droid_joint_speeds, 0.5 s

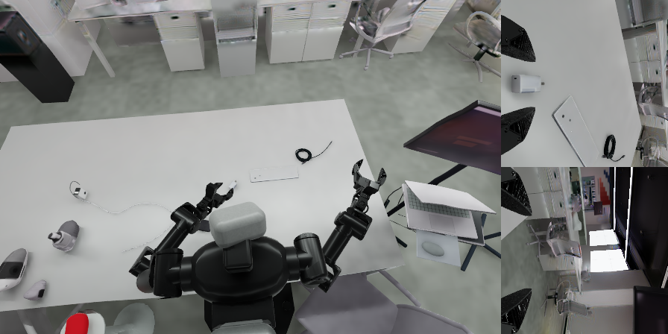R joints 3 -8 -47 -113 -17 23 8, 446 -669 330, 84 -55 2, -55 -83 -7, 92. L joints -8 36 -33 -114 36 35 7, 493 61 108, 71 -49 -50, -57 -82 0, 61. Camera -107 -37 1415, 48 -3 -88, -9 -100 -2

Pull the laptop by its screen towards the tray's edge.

[0.00, -0.02, 0.00, 0.16, -0.49, -0.28, -0.87, 0.00, 0.00, 0.00, 0.00, 0.00, 0.00, 0.00, 0.00, 0.33]
